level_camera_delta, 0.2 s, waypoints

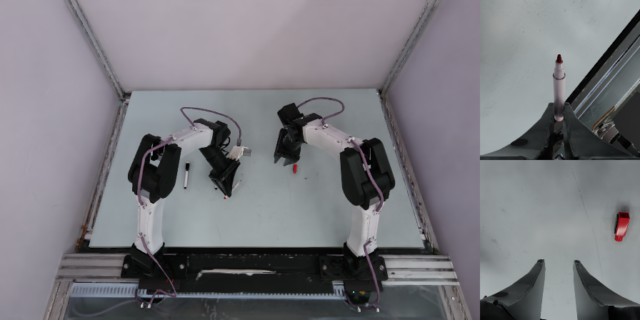R 117 901 536, -17 95 25, 95 23 -23, 31. L -68 902 416, 49 77 -41, 60 -64 -48, 8. Camera 974, -3 86 51, 100 3 0

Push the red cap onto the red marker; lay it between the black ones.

R562526514471481478501 L500500500500501499492
